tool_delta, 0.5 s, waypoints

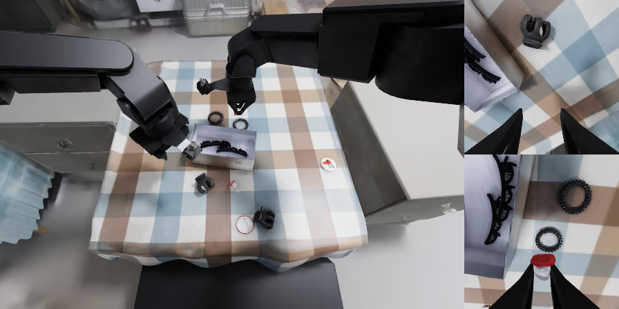R 20 448 403, -1 100 -1, -11 1 99, 18. L -143 418 250, 0 100 0, -62 0 -78, 42. Base. Camera 545, 0 87 49, 100 0 0

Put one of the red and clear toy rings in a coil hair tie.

R497517527499500503487 L541477523502490498502 B500500500
